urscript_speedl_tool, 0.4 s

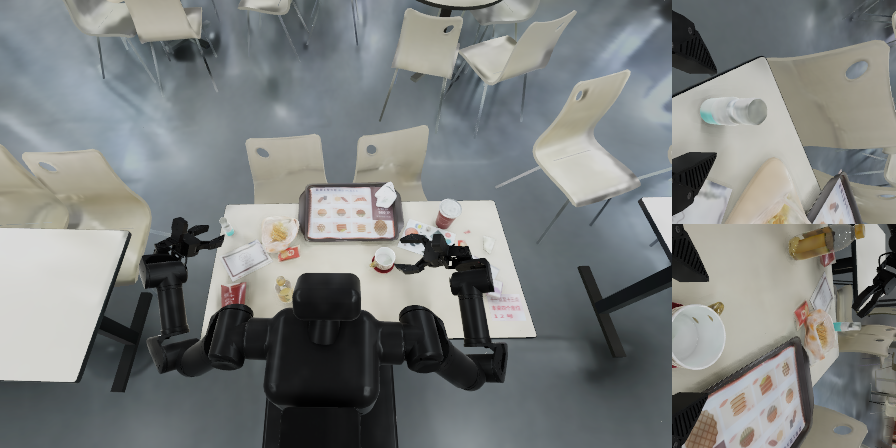R 218 1237 550, -83 50 24, 28 0 96, 99. L -482 1262 651, 40 64 66, 86 0 -51, 75. Camera 1351, 0 88 48, 100 1 0

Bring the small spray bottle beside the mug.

speedl(in_tool([0.000, 0.000, 0.000, 0.00, 0.00, 0.00]), a=5) # right
rq_move(22) # right
speedl(in_tool([-0.006, -0.003, 0.029, 0.00, 0.00, 0.00]), a=5) # left
rq_move(79) # left
